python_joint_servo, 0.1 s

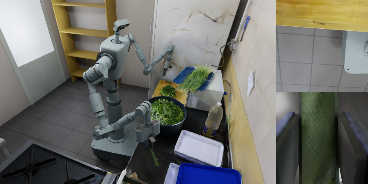R joints 135 -57 -74 -100 18 132 26, 439 -598 165, 10 -14 -99, -71 -71 3, 24. L joints -129 -90 100 -114 -13 150 -19, 428 412 175, -18 -1 -98, -1 -100 1, 88. Base. Head -17 49. Camera 529 -1262 1045, -19 80 -56, 97 24 0
right.servo_j([2.347, -0.995, -1.290, -1.743, 0.307, 2.302, 0.462])
right.gripper.move(0.024)
left.servo_j([-2.243, -1.572, 1.750, -1.985, -0.234, 2.613, -0.333])
left.gripper.move(0.088)
base.move(0.000, 0.000, 0.000)
head.move(-0.299, 0.849)

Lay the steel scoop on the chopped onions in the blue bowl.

right.servo_j([2.405, -1.045, -1.339, -1.758, 0.340, 2.342, 0.433])
right.gripper.move(0.000)
